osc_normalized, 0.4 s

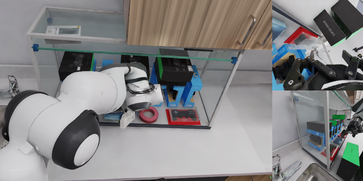R 498 -129 159, 15 86 -49, -76 42 50, 82. Camera -122 -204 923, 69 -14 -71, -10 -99 10

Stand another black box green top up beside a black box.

[0.155, 0.046, 0.117, 0.278, 0.267, -0.254, -1.00]
